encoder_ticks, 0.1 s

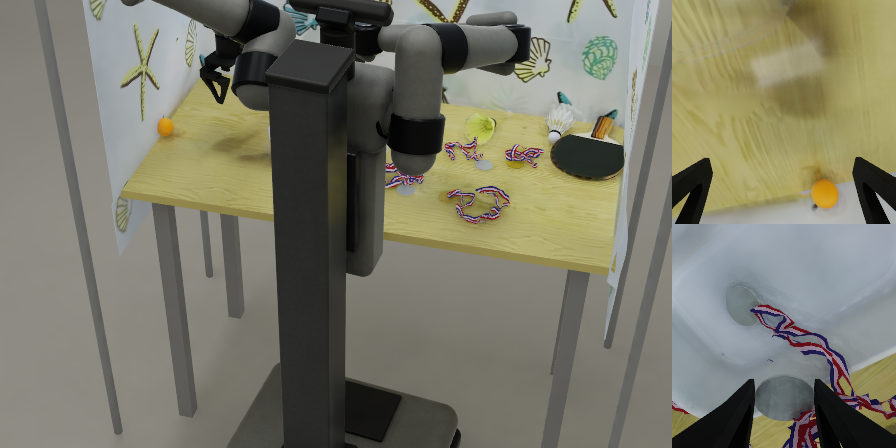R joints -72 20 -80 -121 -15 49 -79, 356 92 105, -1 0 -100, 73 69 -1, 37. L joints -34 127 -41 -142 7 -1 -55, 319 353 134, 0 0 -100, -98 18 0, 89. Torso joints 509. Base. Camera -1503 -576 1332, 74 28 -61, 35 -94 0
1231,2273,1142,675,1879,2606,1144,37,1658,3488,1580,428,2130,2042,1417,89,509,0,0,2048

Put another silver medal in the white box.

1243,2213,1085,683,1844,2546,1168,25,1658,3488,1580,428,2130,2042,1417,89,509,0,0,2048
